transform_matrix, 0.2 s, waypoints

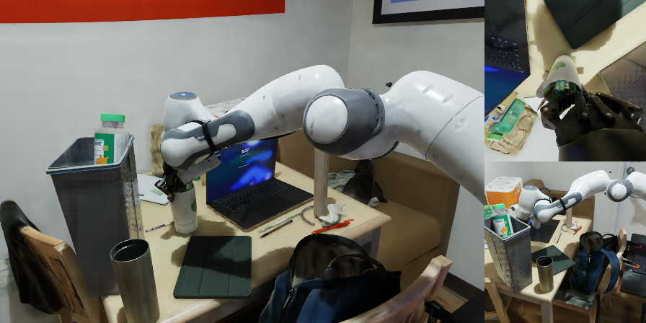R 845 215 140, 32 9 -94, -36 93 -4, 7. Camera -45 495 612, 79 -48 -37, -53 -85 -4
matrix: -0.877 -0.356 0.323 0.845 -0.347 0.934 0.086 0.215 -0.333 -0.037 -0.942 0.140; gripper: 0.007

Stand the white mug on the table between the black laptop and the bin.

matrix: -0.876 -0.351 0.329 0.850 -0.349 0.935 0.068 0.213 -0.332 -0.055 -0.942 0.132; gripper: 0.000
